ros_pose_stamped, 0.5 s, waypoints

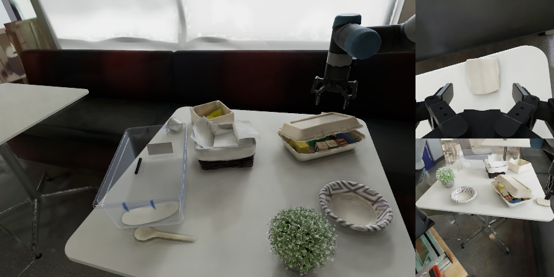R 491 -450 65, -1 1 -100, -99 -13 1, 85. Camera 265 469 517, 57 -61 -55, -76 -64 -8
pose: {position: {x: 0.4912, y: -0.4501, z: 0.0646}, orientation: {x: 0.750, y: -0.661, z: -0.004, w: 0.000}}
gripper: {position: 0.0847}

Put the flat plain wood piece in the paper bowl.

pose: {position: {x: 0.4897, y: -0.4500, z: 0.0158}, orientation: {x: 0.754, y: -0.657, z: -0.004, w: 0.000}}
gripper: {position: 0.0849}
